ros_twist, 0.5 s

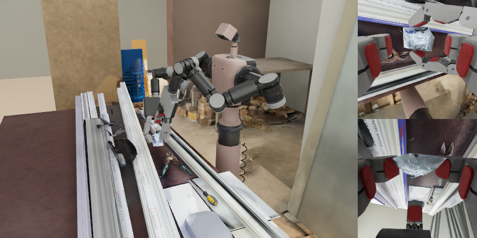R 487 54 110, 13 54 -83, -99 1 -15, 46. L 479 75 193, 13 -41 -90, -6 -91 40, 106. Camera 946 1678 866, -32 -88 -34, -94 34 0

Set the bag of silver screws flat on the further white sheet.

right_twist: {linear: {x: -0.002, y: 0.003, z: 0.001}, angular: {x: 0.00, y: 0.00, z: 0.01}}
right_gripper: {position: 0.045}
left_twist: {linear: {x: 0.012, y: -0.034, z: -0.062}, angular: {x: 0.00, y: 0.00, z: 0.00}}
left_gripper: {position: 0.106}
